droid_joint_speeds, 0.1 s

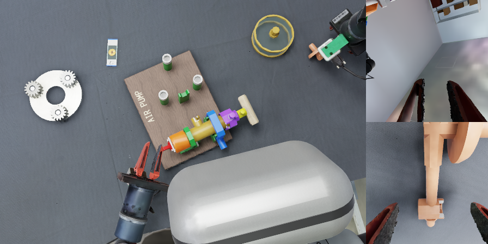R joints 20 120 -76 -28 -74 -62, 440 -431 47, 15 -12 -98, 92 38 9, 67. L joints 33 129 -39 -6 -59 -72, 273 110 182, 85 -52 11, 45 81 38, 21. Camera 166 75 1037, 17 -5 -98, -26 -96 0

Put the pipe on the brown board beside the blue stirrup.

[-0.05, 0.02, -0.03, -0.01, 0.02, -0.01, 0.26, 0.00, 0.00, 0.00, 0.00, 0.00, 0.00, 0.76]
